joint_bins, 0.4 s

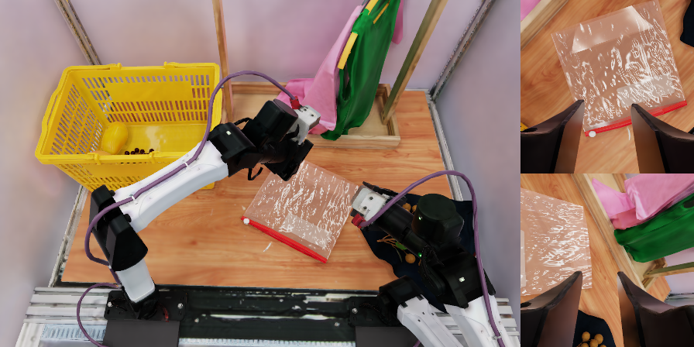R joints 24 25 43 -35 -15 -46, 197 -198 277, 74 61 -28, 62 -46 64, 35. L joints -51 100 99 -44 -3 -4, 293 -45 243, 47 -51 -72, -72 -69 2, 49. Camera -167 0 971, 51 3 -86, 3 -100 -1

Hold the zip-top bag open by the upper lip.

216 123 100 145 213 135 102 151 127 138 116 132 133 162
